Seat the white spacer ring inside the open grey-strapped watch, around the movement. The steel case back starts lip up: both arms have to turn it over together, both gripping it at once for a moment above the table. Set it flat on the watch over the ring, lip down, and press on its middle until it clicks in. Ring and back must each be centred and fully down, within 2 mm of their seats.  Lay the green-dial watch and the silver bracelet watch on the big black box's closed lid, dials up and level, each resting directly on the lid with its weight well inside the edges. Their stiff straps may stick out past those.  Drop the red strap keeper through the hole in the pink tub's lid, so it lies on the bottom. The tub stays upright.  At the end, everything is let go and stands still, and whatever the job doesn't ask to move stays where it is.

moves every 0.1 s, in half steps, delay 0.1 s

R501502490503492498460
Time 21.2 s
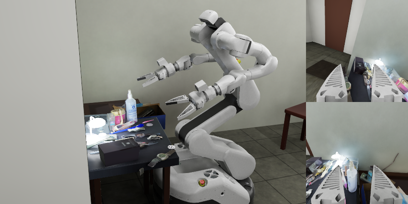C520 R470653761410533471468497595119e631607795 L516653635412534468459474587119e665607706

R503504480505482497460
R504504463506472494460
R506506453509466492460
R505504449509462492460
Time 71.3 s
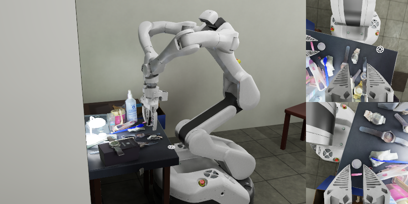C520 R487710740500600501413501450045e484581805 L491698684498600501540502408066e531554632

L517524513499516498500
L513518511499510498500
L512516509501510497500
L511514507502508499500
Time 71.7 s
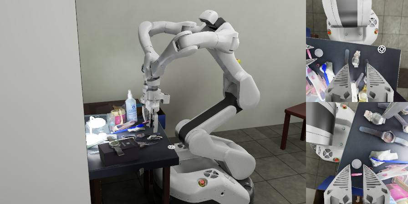C520 R487710740500600501413501450045e484581805 L494702687498600501530501405066e529556634

L510512506500508500500
L511512507499508498500
L511512507501508497500
L510512506502506499500
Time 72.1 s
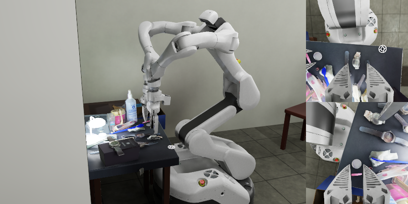C520 R487710740500600501413501450045e484581805 L495704688498600501525501403066e528557636

L509510504
L509506504
L506504503
L505502501
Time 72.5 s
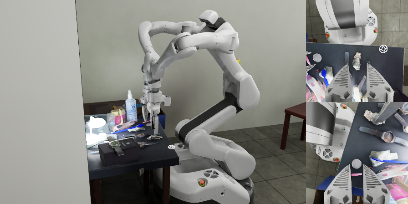C520 R487710740500600501413501450045e484581805 L495705688498600501524502403066e528558636

L505502501
L505502501
L503500501
hold
hold
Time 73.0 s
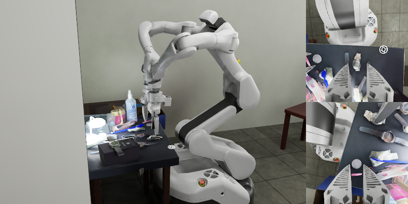C520 R487710740500600501413501450045e484581805 L496705689499600501523502403066e527559636

L499514503500502500495
L499526505500502500495
L499530505499500498490
L499518503499500498490
L501514502500500500490
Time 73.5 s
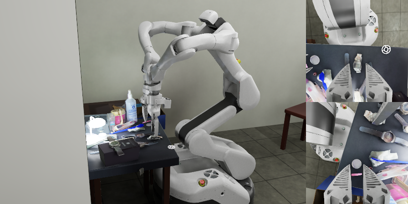C520 R487710740500600501413501450045e484581805 L496710690499600501523501403055e526561638

L500514500500500500495
L500516500
L497514499
L497512499
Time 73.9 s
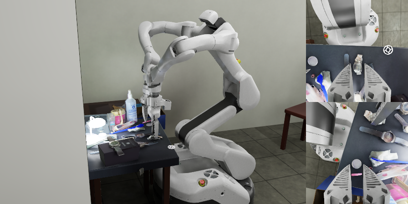C520 R487710740500600501413501450045e484581805 L496712690499600501522501403048e525563638

L497512499
L497512499
L497510499
L497504499
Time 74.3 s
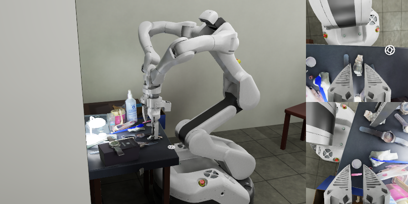C520 R487710740500600501413501450045e484581805 L496714690499600501522501403048e525565639

hold
L496500498
L496500498
L496500498
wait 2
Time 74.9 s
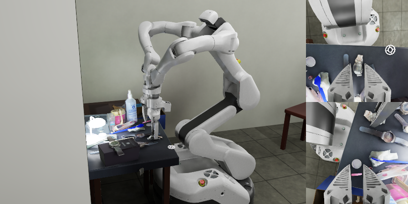C520 R487710740500600501413501450045e484581805 L496715690499600501523501403048e525565639

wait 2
L500500500500500500495
L500500500500500500495
L500500500500500500490
L500500500500500500490
L500500500500500500490
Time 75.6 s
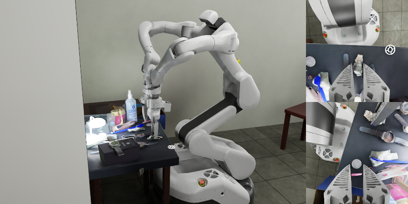C520 R487710740500600501413501450045e484581805 L496715690499600501523501403036e525565639

L500500500500500500490
L500500500500500500490
L500500500500500500495
L500500500500500500495
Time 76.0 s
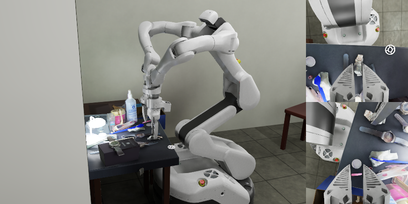C520 R487710740500600501413501450045e484581805 L496715690499600501523501403032e525565639

L500500500500500500495
L500500500500500500505
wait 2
L500488496500492500500
L497474490500482500500
L497454486500472500500
